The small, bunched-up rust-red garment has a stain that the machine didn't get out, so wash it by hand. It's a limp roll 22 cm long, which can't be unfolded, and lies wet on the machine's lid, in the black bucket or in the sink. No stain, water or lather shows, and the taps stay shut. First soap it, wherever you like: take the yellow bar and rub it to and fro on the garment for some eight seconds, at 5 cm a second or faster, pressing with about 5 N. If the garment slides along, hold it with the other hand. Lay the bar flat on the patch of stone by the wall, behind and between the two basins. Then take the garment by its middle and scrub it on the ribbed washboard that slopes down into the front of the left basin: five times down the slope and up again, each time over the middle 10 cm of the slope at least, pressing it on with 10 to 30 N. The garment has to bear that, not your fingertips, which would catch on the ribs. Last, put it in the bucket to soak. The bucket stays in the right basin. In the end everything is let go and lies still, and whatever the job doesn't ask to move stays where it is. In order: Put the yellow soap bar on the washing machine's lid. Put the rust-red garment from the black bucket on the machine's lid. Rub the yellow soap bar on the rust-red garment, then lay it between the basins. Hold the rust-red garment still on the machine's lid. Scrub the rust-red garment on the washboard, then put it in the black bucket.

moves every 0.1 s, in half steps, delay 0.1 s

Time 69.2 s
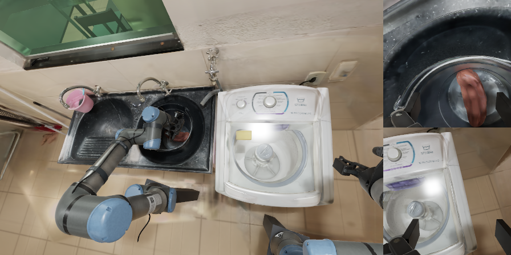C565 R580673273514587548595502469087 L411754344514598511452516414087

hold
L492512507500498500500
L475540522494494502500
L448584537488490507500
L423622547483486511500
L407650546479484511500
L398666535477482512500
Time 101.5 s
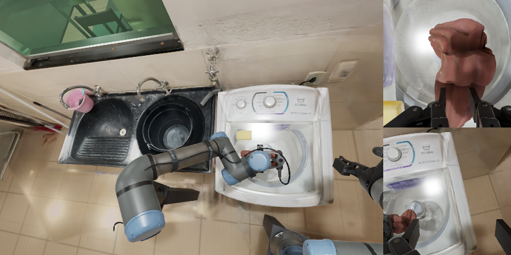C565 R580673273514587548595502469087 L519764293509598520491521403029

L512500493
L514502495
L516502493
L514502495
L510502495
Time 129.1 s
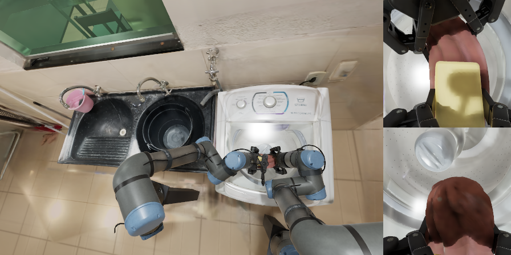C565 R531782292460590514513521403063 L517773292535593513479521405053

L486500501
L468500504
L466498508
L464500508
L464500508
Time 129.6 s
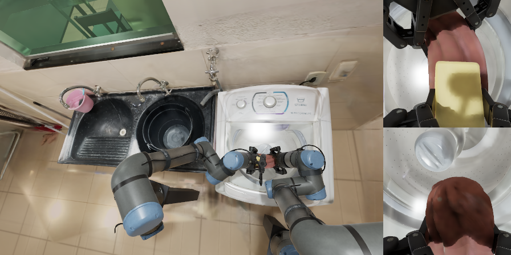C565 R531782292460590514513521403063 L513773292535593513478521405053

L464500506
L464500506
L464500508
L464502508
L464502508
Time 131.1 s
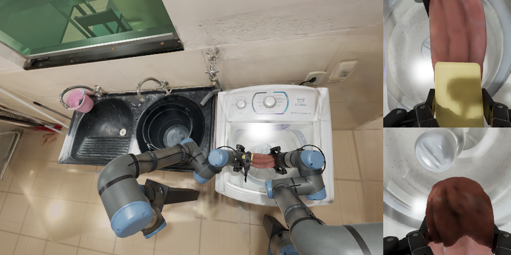C565 R531782292460590514513521403063 L499772295535593513479521405054

L531502490
L531502490
L531502490
L532504492
L532504492
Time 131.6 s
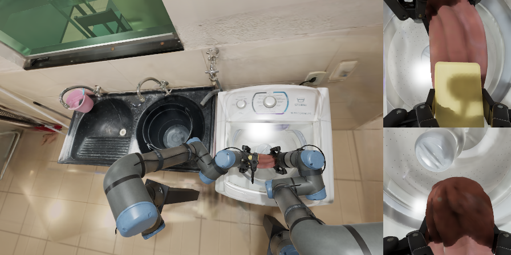C565 R531782292460590514513521403063 L506773294535593513479521405054

L533504490
L531504490
L531504490
L532504492
L533504490
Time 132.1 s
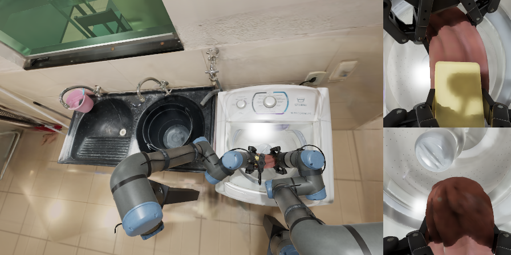C565 R531782292460590514513521403063 L514773292535593513479521405054

L531504490
L508502495
L484500501
L468498506
L466498508
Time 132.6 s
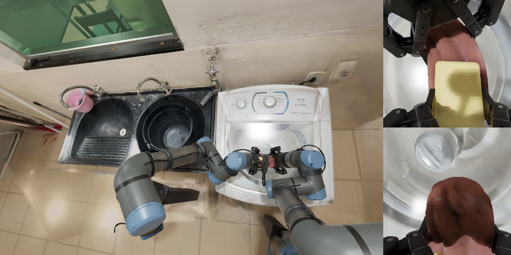C565 R531782292460590514513521403063 L516773291535593513478521405054

L466498508
L464500506
L464500506
L464500508
L464500508
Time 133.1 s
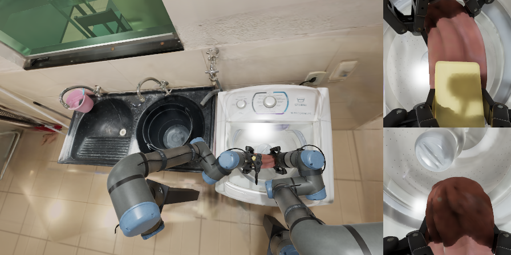C565 R531782292460590514513521403063 L509773293536593513478521405054

L464500508
L464502506
L464502508
L464502508
L464502508
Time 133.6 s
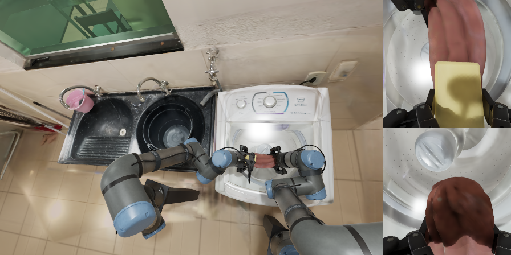C565 R531782292460590514513521403063 L502773294535593513478521405054

L464502506
L464502506
L488502503
L514500497
L532500494
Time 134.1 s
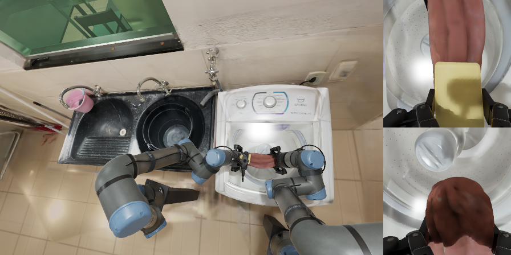C565 R531782292460590514513521403063 L496773296535593513479521405054

L532500492
L532502492
L531502490
L531502490
L531502490
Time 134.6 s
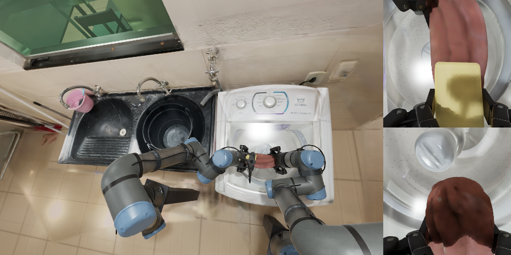C565 R531782292460590514513521403063 L503773294535593513479521405054

L532502492
L532504492
L532504492
L533504490
L531504490
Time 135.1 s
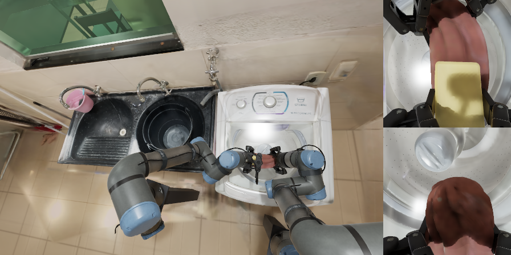C565 R531782292460590514513521403063 L511773293535593513479521405054

L531504490
L531504490
L531504490
L508502495
L486500501
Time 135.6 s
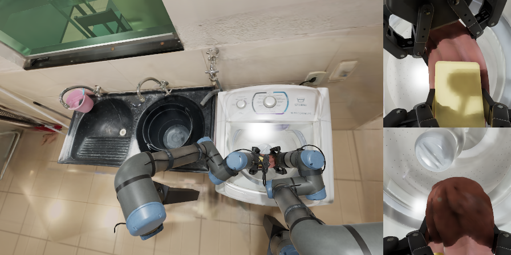C565 R531782292460590514513521403063 L518773291535593513479521405053

L468498506
L466498508
L464498508
L466498506
L464500506
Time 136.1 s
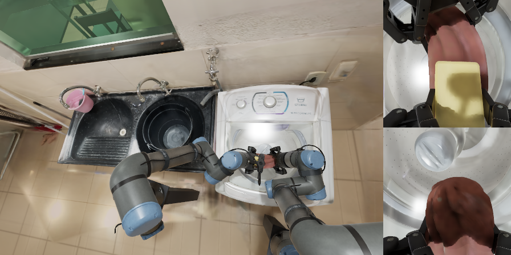C565 R531782292460590514513521403063 L512773292535593513478521405053

L466500508
L464500508
L464500508
L464502508
L464502508
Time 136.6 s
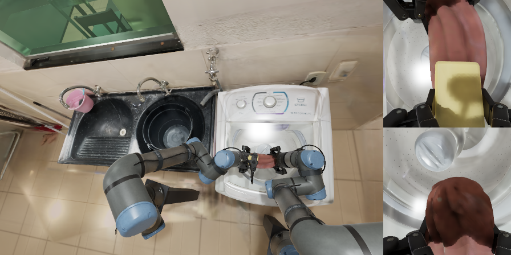C565 R531782292460590514513521403063 L504773294536593513478521405053

L464502508
L464502506
L464502506
L464502506
L488502503
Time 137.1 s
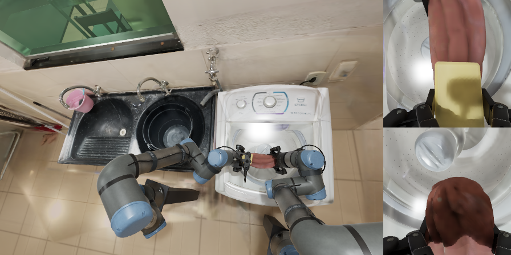C565 R531782292460590514513521403063 L497773295535593513478521405054

L514500497
L532500494
L532502492
L532502492
L531502490
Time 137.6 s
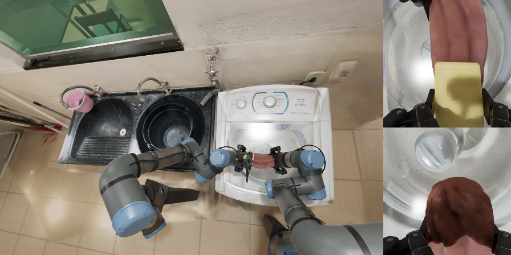C565 R531782292460590514513521403063 L501773295535593513479521405054

L531502490
L531502490
L531502490
L531502490
L532504492
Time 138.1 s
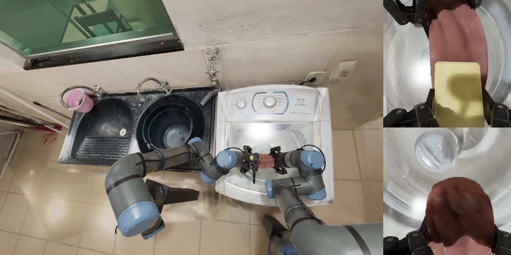C565 R531782292460590514513521403063 L508773293535593513479521405054

L534504492
L534504492
L531504490
L531504490
L531504490
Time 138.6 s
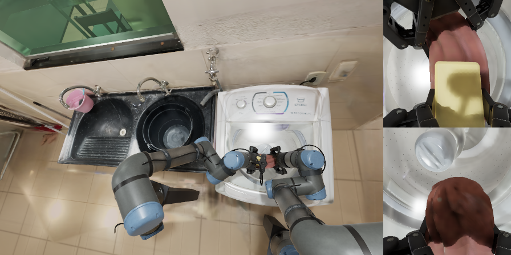C565 R531782292460590514513521403063 L515773292535593513479521405054

L508502495
L484500501
L466498506
L466498508
L466498508
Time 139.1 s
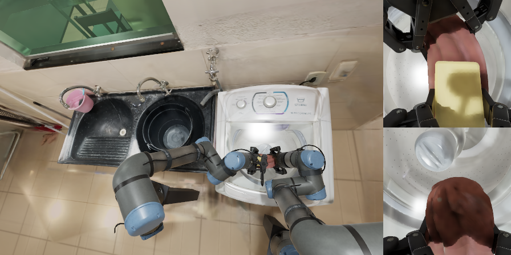C565 R531782292459590514513521403063 L515773292535593513478521405054

L466498508
L464498508
L464500506
L466500506
L466500506
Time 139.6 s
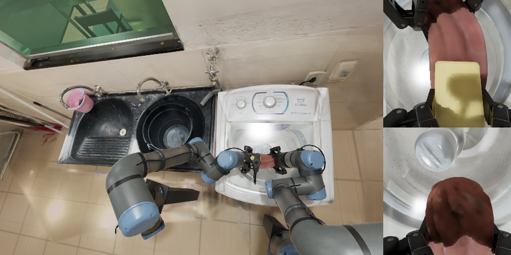C565 R531782292459590514513521403063 L507773293535593513478521405053

L464500508
L464502508
L464502508
L464502508
L464502508
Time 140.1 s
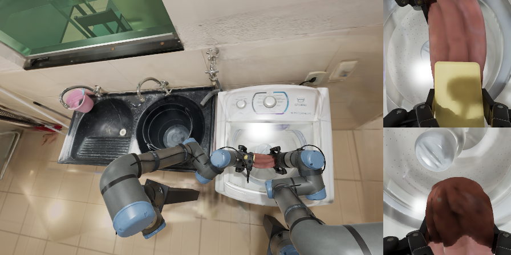C565 R531782292459590514513521403063 L500773295535593513478521405054

L464502508
L488502503
L512500497
L532500492
L531502490
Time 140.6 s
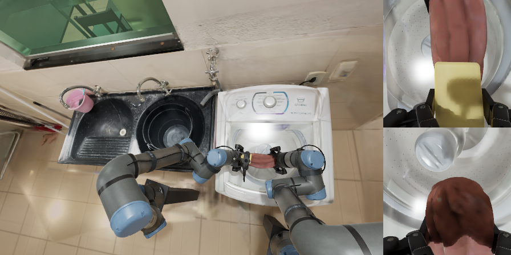C565 R531782292460590514513521403063 L498773296535593513479521405054

L531502490
L532502492
L533502490
L531502490
L531502490
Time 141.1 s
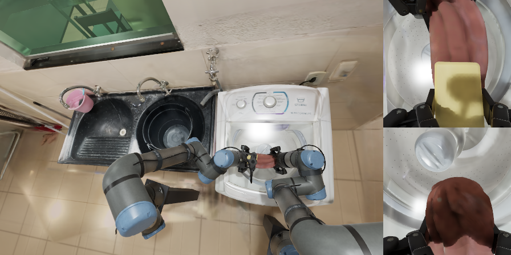C565 R531782292460590514513521403063 L505773294535593513479521405054

L532502492
L534502492
L532504492
L532504492
L531504490
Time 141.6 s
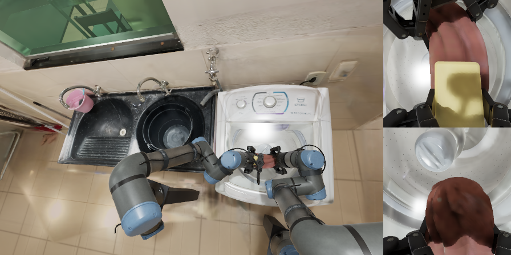C565 R531782292460590514513521403063 L512773293535593513479521405054

L533504490
L531504490
L508502495
L484500501
L468498506
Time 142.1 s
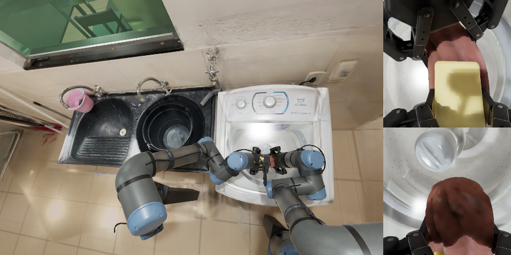C565 R531782292460590514513521403063 L517774291535593513479521405054

L466498508
L466498508
L464498506
L464498506
L466498506
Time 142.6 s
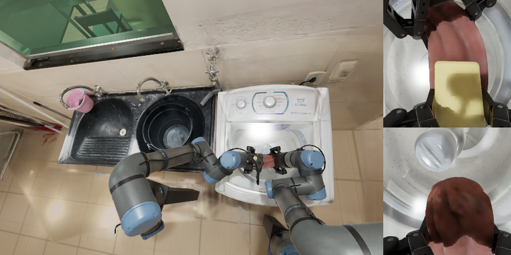C565 R531782292460590514513521403063 L510773293535593513478521405054

L466500508
L466500508
L464502508
L464502508
L464502508
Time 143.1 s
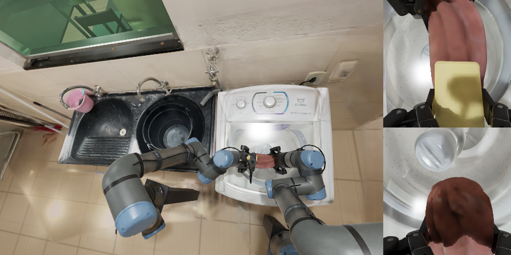C565 R531782292460590514513521403063 L503773294535593513478521405054

L464500508
L464500506
L464502506
L490502503
L514500497
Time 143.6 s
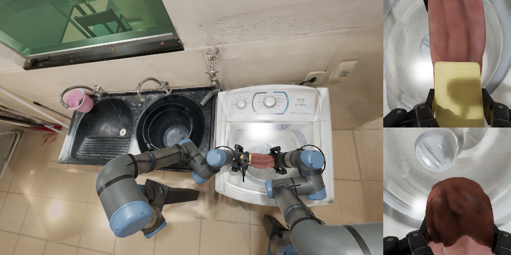C565 R531782292460590514513521403063 L496773296535593513478521405054

L532500494
L531502490
L532502492
L531502490
L531502490
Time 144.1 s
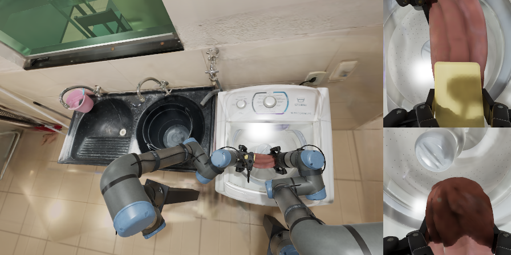C565 R531782292460590514513521403063 L502773295535593513479521405054

L531502490
R500500500500500500525 L519490491
R500500500500500500525 L509478491
R500500500500500500525 L501466492
R500500500500500500518 L502464494
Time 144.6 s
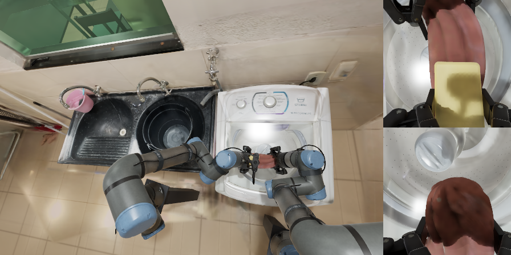C565 R531782292460590514513521403076 L506771293535593512478521405054

R500500500500500500505 L502472494
R502490500 L502480496
R504482498 L502484498
R506476500 L502484500
R506480500 L502486500
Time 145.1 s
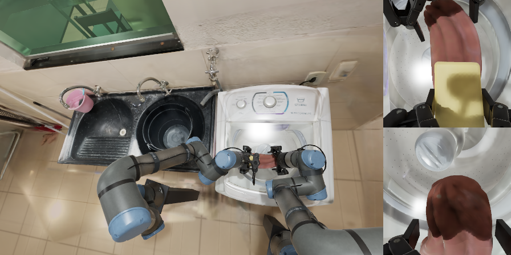C565 R531780292460591514513520403087 L506767292535593512478521405054

R506480500 L502488500
R504482500 L502488500
R504484500 L502488500
R504486502 L502488500
R504486500 L502490500
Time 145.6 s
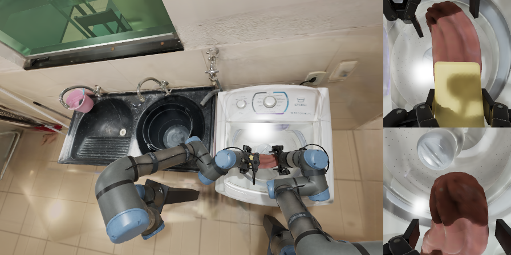C565 R533777291460591514513520403087 L506765292535593512479521405054

R502486502 L502490500
R502488500 L502492500
R502490502 L500492500
R502492500 L502492500
R502492500 L502492500
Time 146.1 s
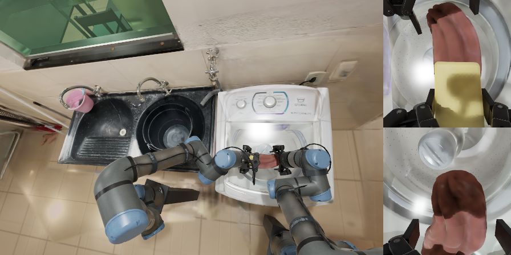C565 R533774291460591514513520403087 L506764292535593512479521405054

R502492500 L502492500
R502492500 L500492500
R502492502 L500494500
R502492502 L500496500
R502494502
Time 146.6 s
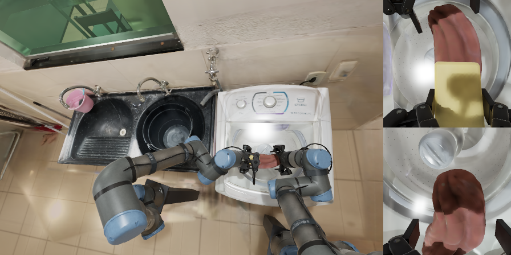C565 R534773291460591514513520403087 L506763292535593513479521405054

R502494500 L500496500
R502494500 L500496500
R502492500 L500496500
R500492502
R500492502 L502496500
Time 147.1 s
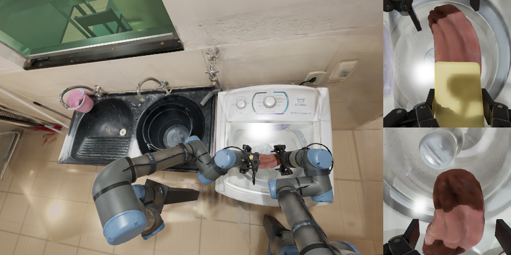C565 R534772291460591514513520403087 L506762292535593513479521405054

R500494502
R500496500
hold
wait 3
R504494504500498498500
R511480511506494496500
